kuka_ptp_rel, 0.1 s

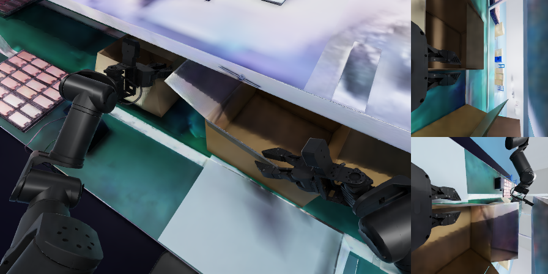R joints -53 -39 53 -114 -41 49 33, 469 68 173, 16 78 -61, 99 -13 9, 35. L joints -18 50 15 -90 39 51 -14, 625 543 196, 88 1 -47, 1 -100 0, 26. Camera 131 66 758, 46 28 -84, 52 -85 0

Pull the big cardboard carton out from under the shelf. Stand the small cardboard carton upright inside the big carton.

R: PTP_REL {A1 0.07, A2 -0.07, A3 -0.02, A4 -0.05, A5 0.11, A6 -0.21, A7 -0.06}
R: GRIP(0.0)
L: PTP_REL {A1 0.08, A2 -0.08, A3 0.10, A4 0.02, A5 -0.02, A6 -0.10, A7 0.00}
L: GRIP(0.0)
